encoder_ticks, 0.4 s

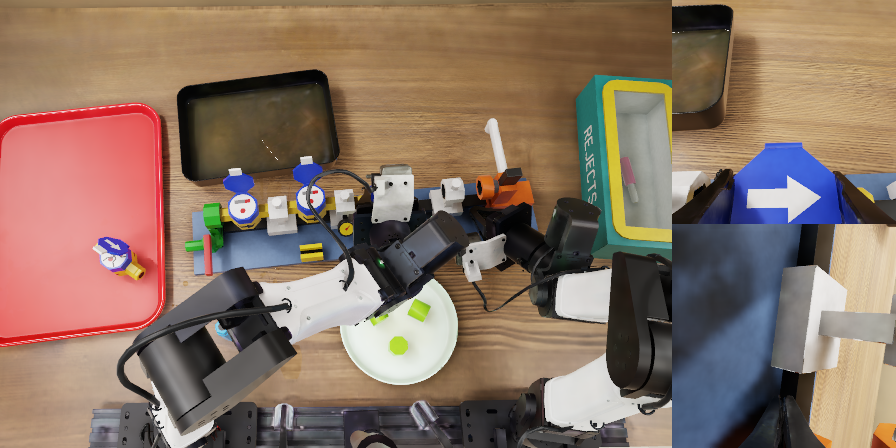R joints -9 99 19 38 -35 -108, 332 -201 24, 68 48 -55, 54 19 82, 2. L joints -58 108 59 -1 -49 -42, 337 -40 101, 86 5 -51, 8 -100 2, 44. Camera 24 35 906, 31 0 -95, -1 -100 0
1941,3179,2260,2486,1650,814,2,1391,3277,2715,2037,1490,1569,44

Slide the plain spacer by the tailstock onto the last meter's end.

1941,3179,2260,2486,1650,814,1,1393,3277,2717,2027,1468,1572,33
